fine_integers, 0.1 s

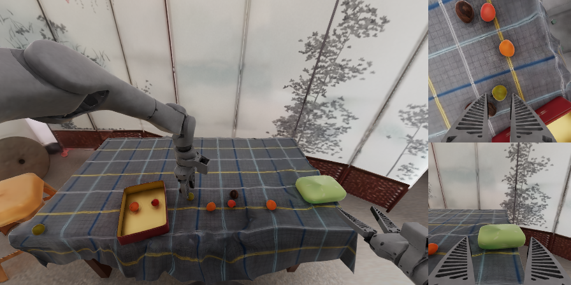R 405 -497 133, 97 0 -26, 0 -100 0, 119. L 556 114 60, 1 0 -100, -94 34 -1, 49. Base. Camera 48 23 675, 82 -2 -57, -2 -100 2
40513,-49670,13334,24848,2,19139,11885,55564,11353,5957,-18028,25693,-99,4897,0,0,0

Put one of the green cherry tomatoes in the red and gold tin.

40533,-49642,13317,24853,1,19136,11885,55525,11392,4971,-18034,25709,-73,5048,0,0,0
